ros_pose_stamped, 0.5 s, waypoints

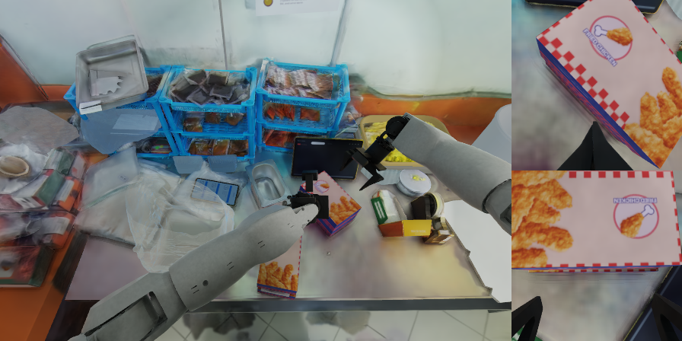R 634 -265 139, -30 48 -83, 84 55 2, 90. L 534 -124 133, 47 -35 -81, -18 -94 30, 0. Base. Head 0 55. Camera 161 60 849, 58 0 -82, 0 -100 0
right_pose: {position: {x: 0.6340, y: -0.2655, z: 0.1389}, orientation: {x: -0.453, y: -0.841, z: -0.147, w: 0.255}}
right_gripper: {position: 0.0896}
left_pose: {position: {x: 0.5336, y: -0.1239, z: 0.1334}, orientation: {x: 0.950, y: -0.049, z: 0.259, w: 0.169}}
left_gripper: {position: 0.0000}
base: {forward: 0.0000, left: 0.0000, turn_left: 0.000}
head: {pan: 0.000, tilt: 0.954}

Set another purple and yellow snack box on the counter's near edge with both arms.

right_pose: {position: {x: 0.6245, y: -0.2581, z: 0.0932}, orientation: {x: -0.452, y: -0.841, z: -0.141, w: 0.263}}
right_gripper: {position: 0.0891}
left_pose: {position: {x: 0.5351, y: -0.1220, z: 0.0868}, orientation: {x: 0.953, y: -0.048, z: 0.253, w: 0.160}}
base: {forward: 0.0000, left: 0.0000, turn_left: 0.001}
